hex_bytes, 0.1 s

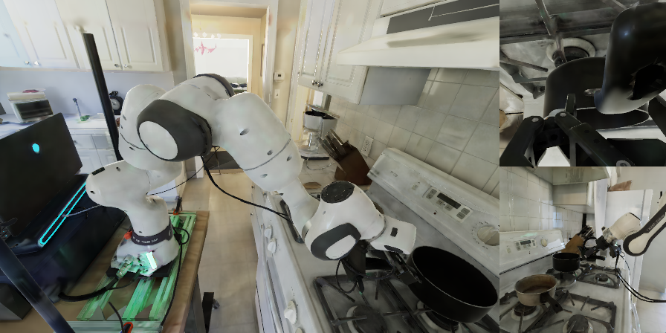R 432 492 367, 70 71 1, 0 -2 100, 73. Camera 614, 1 47 88, 100 -3 0

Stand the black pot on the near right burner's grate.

8018058048008008009D4
